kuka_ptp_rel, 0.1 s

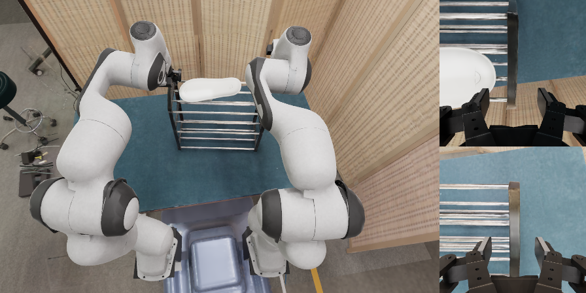R joints -22 -20 19 -121 8 121 -48, 535 -245 450, 31 0 -95, -4 -100 -1, 49. L joints -20 -15 9 -117 6 121 124, 550 169 452, 31 -1 -95, 3 100 0, 54. Camera -131 -6 1204, 46 -3 -89, -3 -100 2

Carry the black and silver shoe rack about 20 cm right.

R: PTP_REL {A1 -0.02, A2 -0.04, A3 -0.02, A4 -0.02, A5 0.10, A6 0.09, A7 0.02}
L: PTP_REL {A1 0.00, A2 0.00, A3 0.02, A4 -0.06, A5 0.02, A6 0.06, A7 -0.06}
